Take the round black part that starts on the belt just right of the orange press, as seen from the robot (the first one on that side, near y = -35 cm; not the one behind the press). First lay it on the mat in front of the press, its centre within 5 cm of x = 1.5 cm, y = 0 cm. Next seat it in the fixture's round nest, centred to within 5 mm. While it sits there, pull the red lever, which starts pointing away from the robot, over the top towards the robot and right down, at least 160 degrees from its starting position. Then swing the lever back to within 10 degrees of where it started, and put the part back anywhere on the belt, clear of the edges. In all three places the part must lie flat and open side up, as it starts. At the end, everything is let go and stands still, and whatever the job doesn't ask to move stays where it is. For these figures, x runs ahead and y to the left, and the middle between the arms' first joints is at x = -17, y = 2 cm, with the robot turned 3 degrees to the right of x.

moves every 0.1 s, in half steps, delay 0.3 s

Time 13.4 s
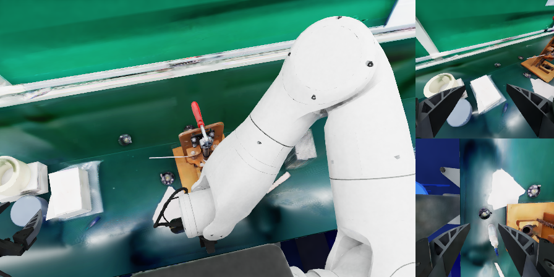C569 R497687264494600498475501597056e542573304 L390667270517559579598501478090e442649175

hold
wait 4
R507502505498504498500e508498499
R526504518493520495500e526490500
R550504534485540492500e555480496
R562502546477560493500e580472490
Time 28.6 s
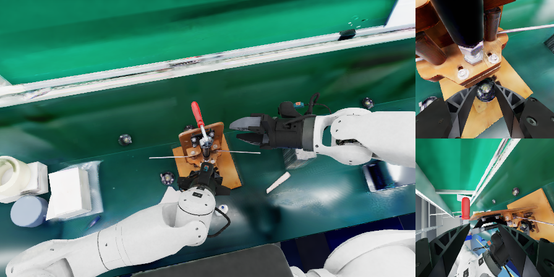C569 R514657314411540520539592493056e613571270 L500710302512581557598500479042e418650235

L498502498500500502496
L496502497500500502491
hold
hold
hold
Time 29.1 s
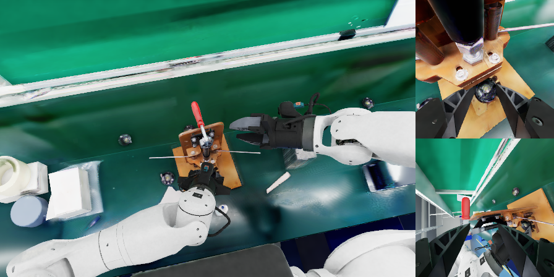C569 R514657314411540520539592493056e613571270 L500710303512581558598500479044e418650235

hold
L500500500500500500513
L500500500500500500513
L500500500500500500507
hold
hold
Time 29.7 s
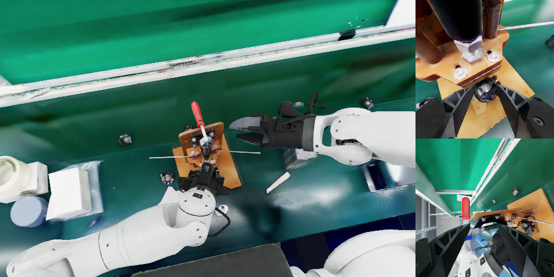C569 R514657314411540520539592493056e613571270 L500710302513581558598500479056e418650235

hold
L500494500
L500486500
L487472480502514498500
L473462462505526497500
L458462453506530499500
L459460451506530501500
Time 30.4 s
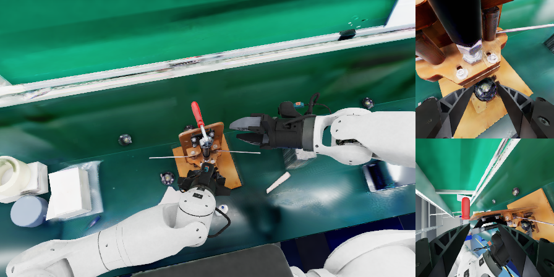C569 R514657314411540520539592493056e613571270 L500707300516580557597499474056e414647234

L459462451506530501500
L460462454506530499500
L470478473504516501500
L484494496
hold
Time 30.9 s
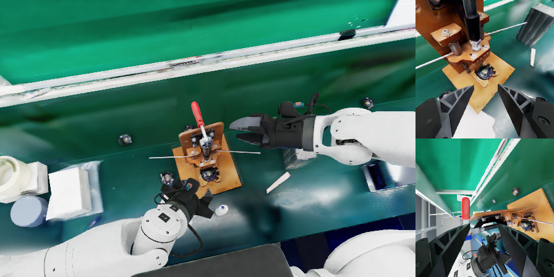C569 R514657314411540520539592493056e612571271 L492697287534577554585499448056e398635228

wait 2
R503500507502496500500e495498507
R506498525510486498500e480488525
R503492545517472494500e458478550
R488484555521460493500e435476569
R464480551521452497500e419484581
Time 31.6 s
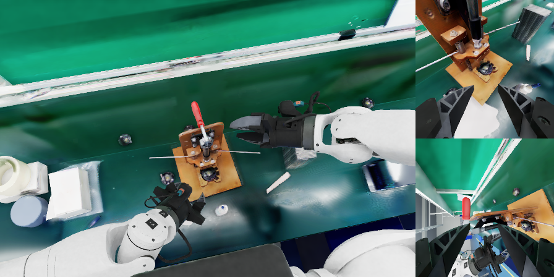C569 R515656316410539517540592497056e609570274 L490696287534577554585500447056e393630225

R440478538514448500500e411500584
R426478521508452503500e412512574
R428480510503462507500e427518558
R451490501501476504500e452516535
R480498501502490500500e482508513
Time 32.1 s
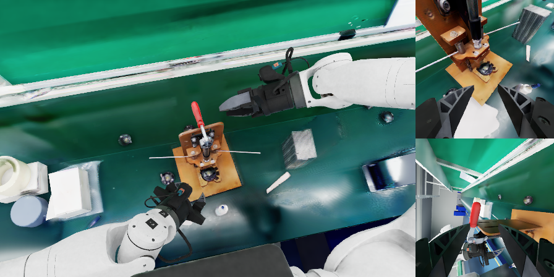C569 R504650326409539484534590526056e594567290 L490696287534577554585500447056e393630225

R496500501
hold
hold
hold
hold
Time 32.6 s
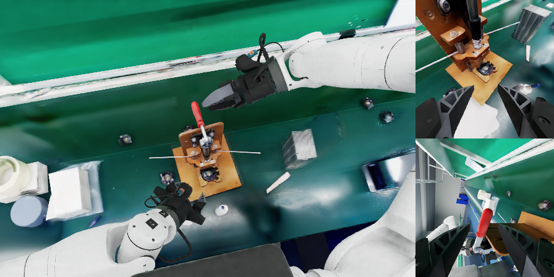C569 R498649326411538475530591530056e585570296 L490696287534577554585500447056e393630225

hold
R488504496
R479508493
R471508490
R471510490
R471508490
R471508488498500502489
R471510490498500502489
R473512490500500500494
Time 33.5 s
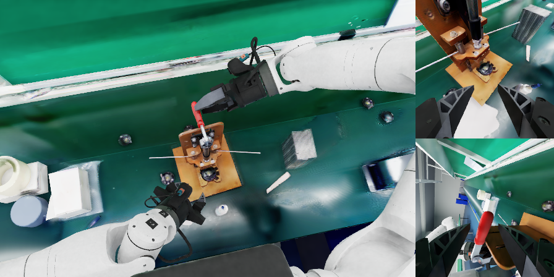C569 R492651325411538475530590530056e583571298 L490696287534577554585500447056e393630225

R483506493
R495488491512494504490
R501478492525488508490
R501468492529488510495
R499466490527488510500
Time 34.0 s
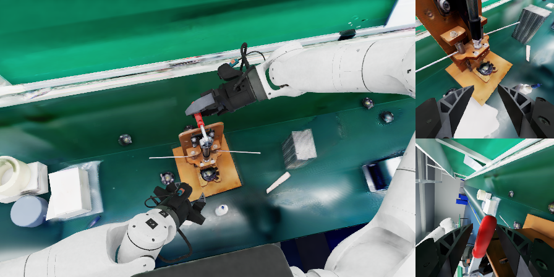C569 R488653323411538475529590533041e581571299 L490696287534577554585500447056e393630225

R500466486529488510500
R500468484529488512500
R501468480527486512500
R501470478527486510500
R502472476529488510500
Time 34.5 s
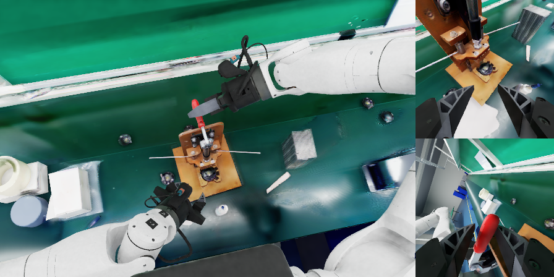C569 R489648321411539476518578560037e585567295 L490696287534577554585500447056e393630225

R502474474529488510500
R502476470527486510500
R502480470527486510500
R503482468527486510500
R505484468527486510500
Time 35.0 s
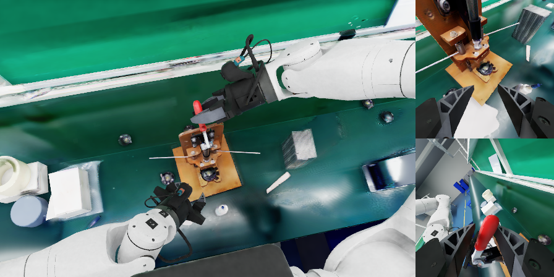C569 R491642316411539476504560580037e590564291 L490696287534577554585500447056e393630225

R505488468527486510500
R505490468527486510500
R507492467527486508500
R507494467527488508500
R507496467527488510500
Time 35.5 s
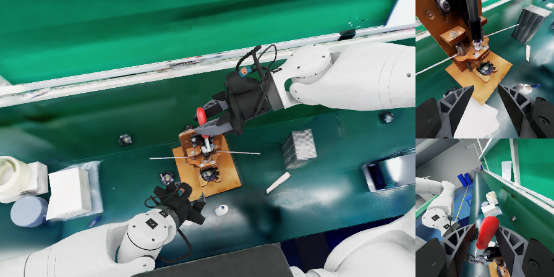C569 R492640310411538476490536593036e595562287 L490696287534577554585500447056e393630225

R507498465527486510500
R507502467527486508500
R507504469527486508500
R507506469527488508500
R506508471527488508500
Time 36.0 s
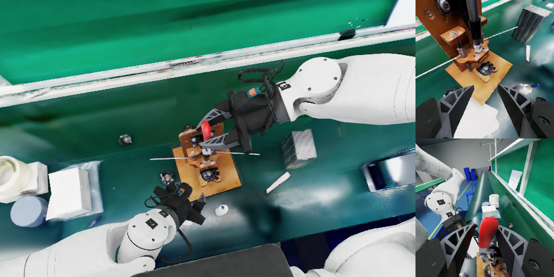C569 R495640303411538476477509597036e599562282 L490696287534577554585500447056e393630225

R506510471525486510500
R506512473525486510500
R506514473527488508500
R506516473527488508500
R504516476525488510500
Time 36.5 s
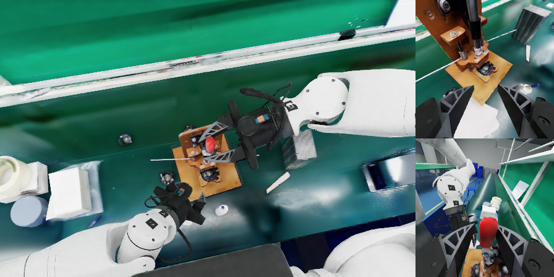C569 R496643297411538475466481592036e603564280 L490696287534577554585500447056e393630225

R503518478525488510500
R503520478527488508500
R503520480527488508500
R503520482525488510500
R502520484525488510500
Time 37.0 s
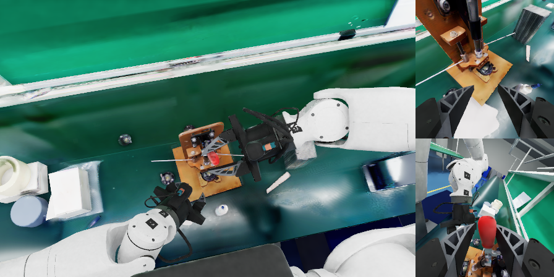C569 R498648292411538476459454579036e607569278 L490696287534577554585500447056e393630225

R501512490513492506500
R499512494512494504500
R501516496519492505500
R501516494518492505500
R501516496516492504500
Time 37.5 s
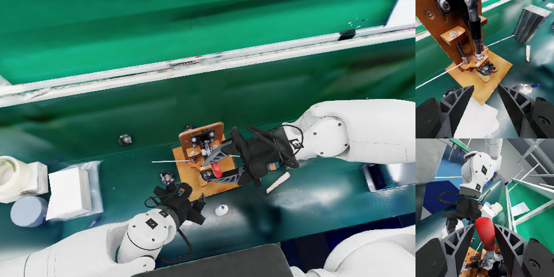C569 R498653289411538475456437564036e610576277 L490696287534577554585500447056e393630225

R501516496514494504500
R500514498514494504500
R500512498512494504500
R500512500510496503500
R500512500510496503500
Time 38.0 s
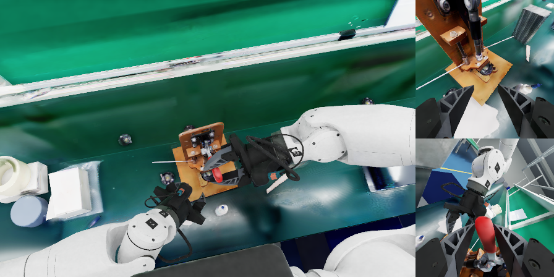C569 R499657289411538475455426550036e610580277 L490696287534577554585500447056e393630225

R500512500510496501500
R502510500510496501500
R502512500510496501500
R502512500508496501500
R502514500508496501500
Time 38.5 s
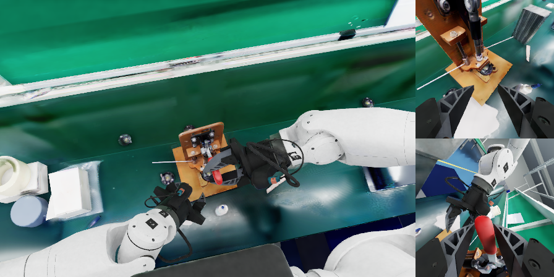C569 R498659289411537475456420541036e610582278 L490696287534577554585500447056e393630225

R502516500508496501500
R504518501508496499500
R504520501510496499500
R504520501510496499500
R506522499509496497500
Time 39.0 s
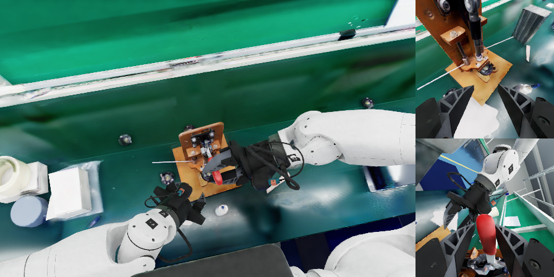C569 R498660289410536475457416533037e610583279 L490696287534577554585500447056e393630225

R506520499505498497500
R509518497
R509518497
R509518497501498494500
R509518497
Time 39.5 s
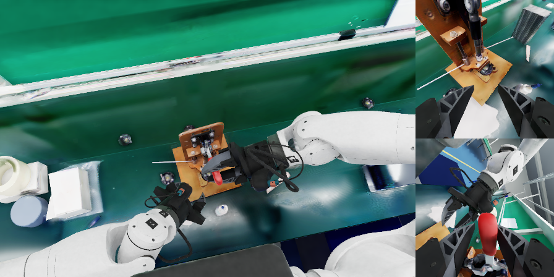C569 R497661290410535475459413527038e610584279 L490696287534577554585500447056e393630225

R509518497
R509518497
R509518497
R509516497
R509506495487504492500
R511494492475510488500
R509486491471512488500
R505480493471510490500
R503474496473510492500
R500472498473510492500
R498470500471510494500
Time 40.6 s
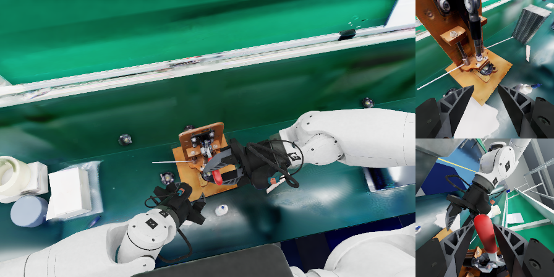C569 R499658289411538475455424547036e610581278 L490696287534577554585500447056e393630225

R496466501473510494500
R493466503473510494500
R493466507473512494500
R493468509473512494500
R490468511474512496500
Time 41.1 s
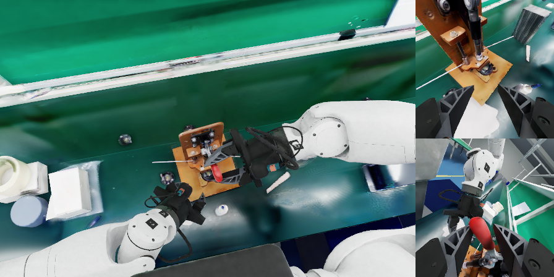C569 R499652290411538475456444570036e610575277 L490696287534577554585500447056e393630225

R492472515475512494500
R491472517473512494500
R491474521473512494500
R493476523475512492500
R492478525475512492500
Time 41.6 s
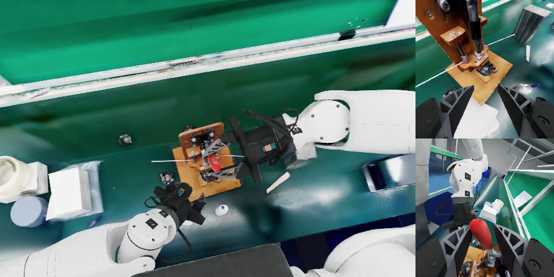C569 R498646292411538475462468587037e607569278 L490696287534577554585500447056e393630225

R490478529475512494500
R490482529475512494500
R490484529473512492500
R491488531473514492500
R489490531475514492500
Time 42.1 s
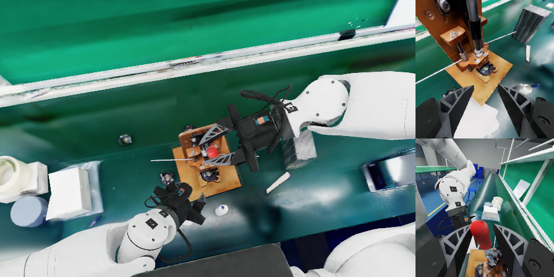C569 R496641297411537474470495595037e603564280 L490696287534577554585500447056e393630225

R492494529473512492500
R491494531473512492500
R491498533475514492500
R491500531475512492500
R492502529473512492500
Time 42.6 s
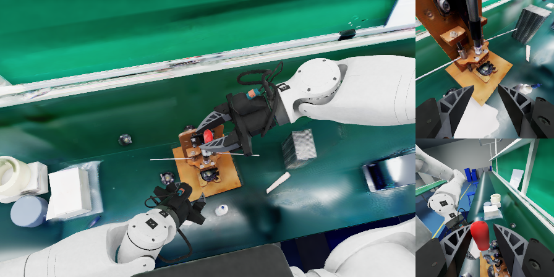C569 R494639304411538474482523596037e598563284 L490696287534577554585500447056e393630225

R492504529473512492500
R492508527473512492500
R492510527473514492500
R492512525473512492500
R492514525473512492500
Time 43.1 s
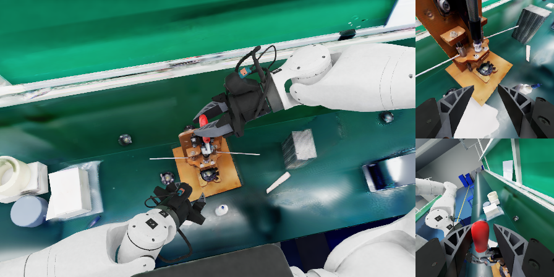C569 R491639311411537475495548588036e593563288 L490696287534577554585500447056e393630225

R492518525471512492500
R494518523471512492500
R495520521473512490500
R495522519473512490500
R495524518473512492500
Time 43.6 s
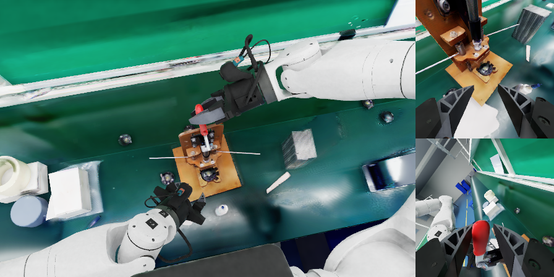C569 R489642317410537475508570571036e588565293 L490696287534577554585500447056e393630225

R496526516473512492500
R496528512471510492500
R496528512471510490500
R497530510471512490500
R497530508473512492500
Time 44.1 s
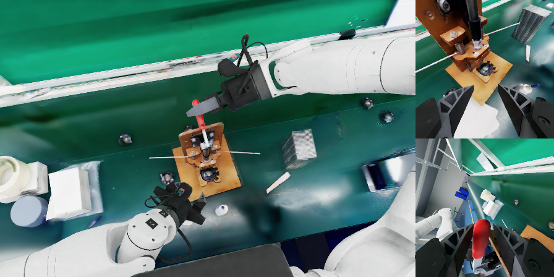C569 R488648322410537475521585549036e584569297 L490696287534577554585500447056e393630225

R499532504473512492500
R500532502471512490500
R504520501485504494512
R506508499500498498512
R514492500508498501517
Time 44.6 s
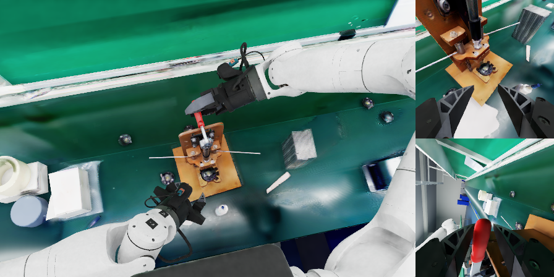C569 R487654324410537476532592522036e580572299 L490696287534577554585500447056e393630225

R520480503512496504511
R521478505508496503505
R521484507504498503500
R548466517
R573448525
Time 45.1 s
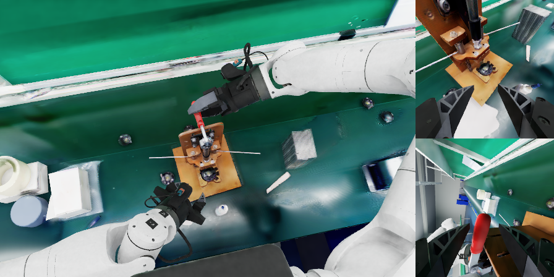C569 R491653324411538475531591527058e583571298 L490696287534577554585500447056e393630225

R580440534
R580440530
R545464521
R513488510
hold
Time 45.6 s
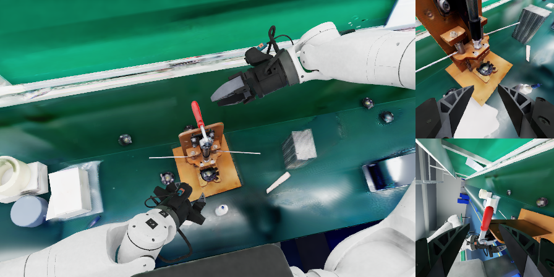C569 R508641329411537473530591528058e589568293 L490696287534577554585500447056e394630225

hold
L503506509500496500500e507508507
L513520532498484500500e528530528
L528534555496472499500e557554553
L543540563496464499500e579562566
L549540554494464501500e589558570
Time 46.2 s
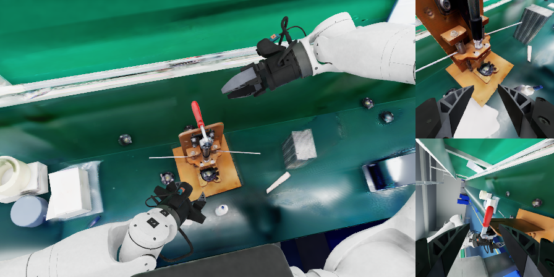C569 R509639330411537475530591528058e591567291 L490698290531577556588500452056e398633229

L547530537491472503500e582544559
L535516521495482503500e557526539
L519504509498494500500e526510516
L506502501
hold
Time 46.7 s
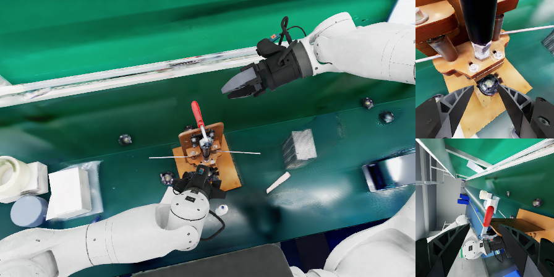C569 R509639330411537475530591528058e591566291 L499707301513581558598500479056e413644241

hold
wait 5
L502510500
L504520503
L504518501
L504512499
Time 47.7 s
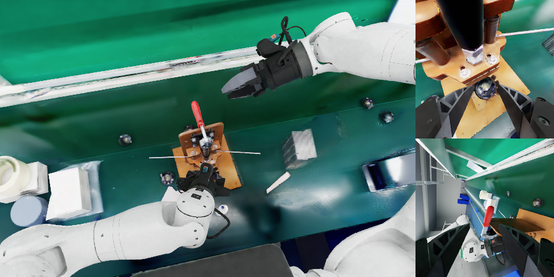C569 R509639330411537475530591528058e591566291 L499708302513581557598500478056e415645243

L505506497500500500475
L505502497500500500475
L505502497500500500486
L505502497500500500490
L503502496500500500490
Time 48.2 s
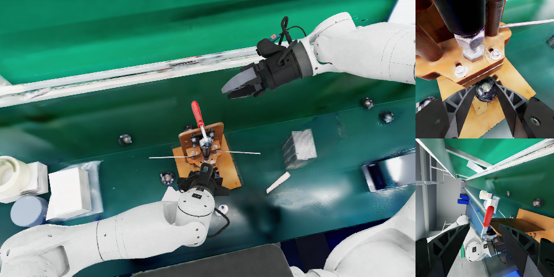C569 R509639330411537475530591528058e591566291 L500711302513581557598500479042e416646242

L503502496500500500490
L503494496
L503486496
L485468478502516498490
L467454461507530497490
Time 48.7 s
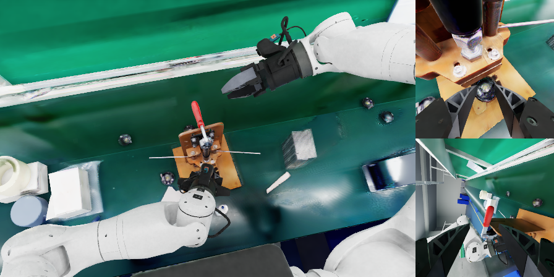C569 R509639330411537475530591528058e591566291 L500711302512581557598500479042e414644242

L450452456508532499490
L450452458508532499490
L442450469508526501490
L432450480508522501490
L421444502506510501490
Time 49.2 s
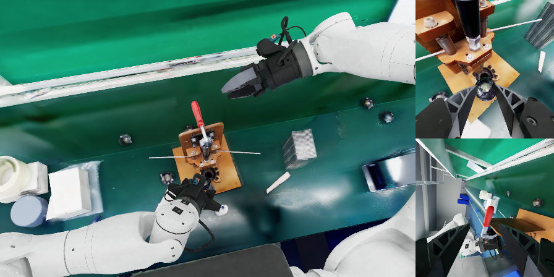C569 R509639330411537475530591528058e591566291 L495701291529578555589498455042e400634236

L402442520
L402438532504496503490
L400440536504494503490
L401440538504494503490
L401440538504494503490
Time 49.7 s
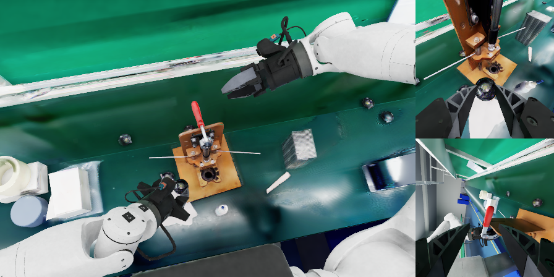C569 R509639330411537475530591528058e591566291 L476688289535577553585498447042e385612222

L401438538506494503490
L400440536505494505490
L436464525503494505490
L474484514504496503490
L495494503
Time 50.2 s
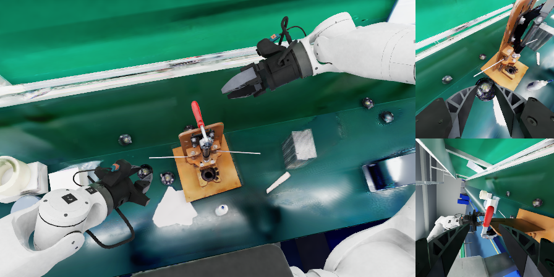C569 R509639330411537475530591528058e591566291 L453674296534577554586498450042e381595208

L497494506
L497494506
L497496506
L499498504
hold
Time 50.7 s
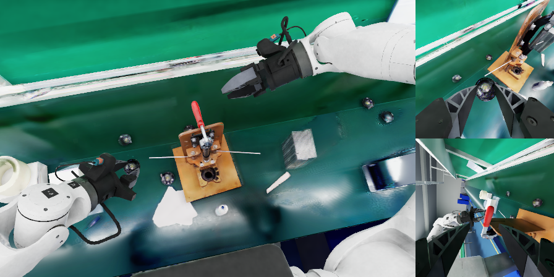C569 R509639330411537475530591528058e591566291 L450673298532577555587499451042e381592204

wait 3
L497502504e499502504
L491512517e498510514
L485526534e498520528
L480540550498498500490e498530542
L477550561496496499490e500538553
L478560569e503542561
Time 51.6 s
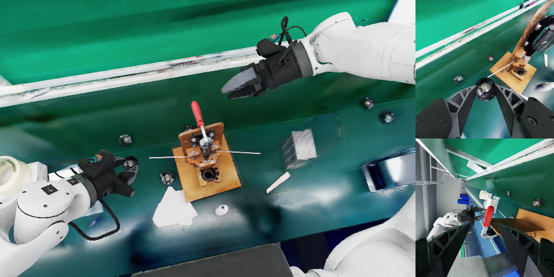C569 R509639330411537475530591528058e591566291 L448675302531577556587500451042e381595208

L477568575496496499490e508546570
L480572582e515550575
L485574585498498500490e521550578
L490576583496496501490e528550581
L496574578e535548580
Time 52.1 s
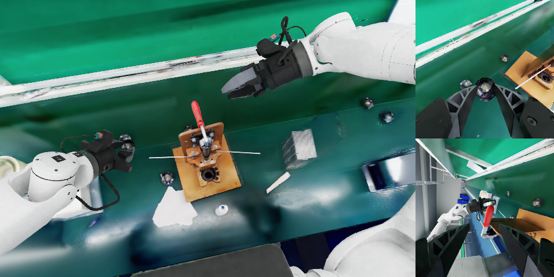C569 R509639330411537475530591528058e591566291 L440690321529578556589499455042e383605223

L503568575496498501490e539544575
L504564567e542540569
L511554560498500502490e544534561
L511546550e541528553
L512534540498500502490e534522541
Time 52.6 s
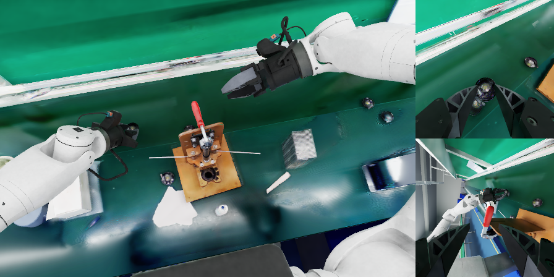C569 R509639330411537475530591528058e591566291 L438708341527580554590499457042e391616241

L508526527e528516530
L508516515e517508519
L503508505e507504507
hold
hold
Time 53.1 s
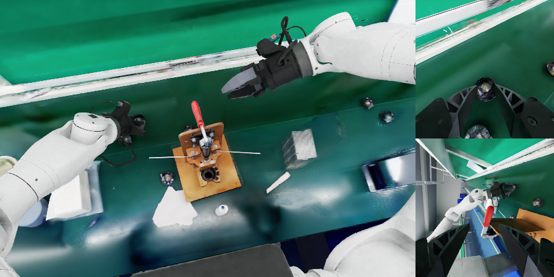C569 R509639330411537475530591528058e591566291 L440716351525581554591500458042e398621251

L503502496
L503502496
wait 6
L498504500
L498506500
L500508502
L502508502
L502508500
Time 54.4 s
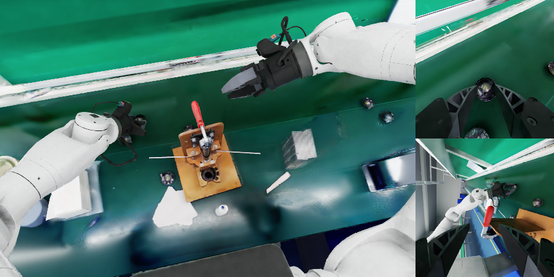C569 R509639330411537475530591528058e591566291 L440717351525581553591499458042e399622252

L500508498
L500508500
L500508500
L500508500
L500508500
